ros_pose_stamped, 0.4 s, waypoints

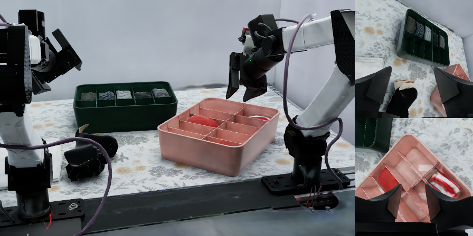R 283 -234 136, 76 20 -62, 5 -97 -25, 48. L 324 234 209, 91 -21 -36, 1 -85 53, 89. Camera -862 207 539, 91 -21 -36, -23 -97 0
right_pose: {position: {x: 0.2834, y: -0.2336, z: 0.1365}, orientation: {x: -0.901, y: 0.030, z: -0.416, w: 0.123}}
right_gripper: {position: 0.0483}
left_pose: {position: {x: 0.3243, y: 0.2345, z: 0.2086}, orientation: {x: 0.809, y: 0.155, z: 0.519, w: 0.229}}
left_gripper: {position: 0.0886}

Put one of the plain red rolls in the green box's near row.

right_pose: {position: {x: 0.2731, y: -0.1901, z: 0.1465}, orientation: {x: -0.933, y: -0.225, z: -0.274, w: 0.064}}
right_gripper: {position: 0.0471}
